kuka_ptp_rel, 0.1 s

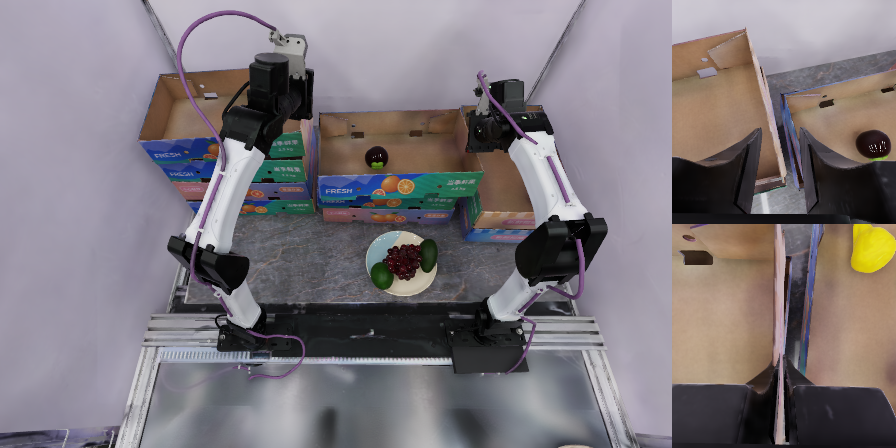R joints 3 97 100 -51 1 3, 431 -282 265, 67 3 -74, 2 -100 -3, 3. L joints -23 99 122 -44 -10 -2, 450 145 427, 91 -21 -36, -24 -97 -2, 36. Camera -180 47 955, 49 3 -87, -1 -100 -5

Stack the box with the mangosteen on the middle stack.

R: PTP_REL {A1 0.26, A2 0.37, A3 0.39, A4 -0.04, A5 0.52, A6 0.40}
R: GRIP(0.0)
L: PTP_REL {A1 -0.09, A2 1.64, A3 2.27, A4 -0.77, A5 -1.06, A6 -0.52}
L: GRIP(36.0)
